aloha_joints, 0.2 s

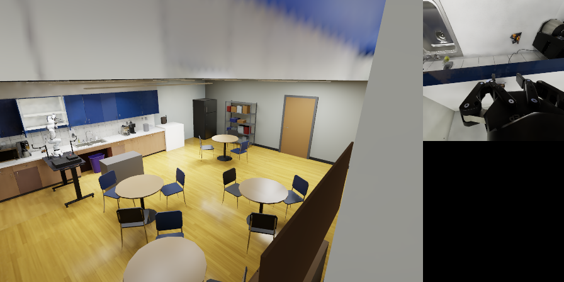R joints -19 -11 -1 -91 13 104 -21, 558 -149 687, 45 8 -89, 1 100 9, 58. Camera -5856 957 1906, 64 -71 -30, -74 -67 0
[-0.332, -0.185, -0.024, -1.590, 0.235, 1.818, -0.367, 0.66]

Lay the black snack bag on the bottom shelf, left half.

[-0.329, -0.278, -0.037, -1.782, 0.291, 1.869, -0.426, 0.66]
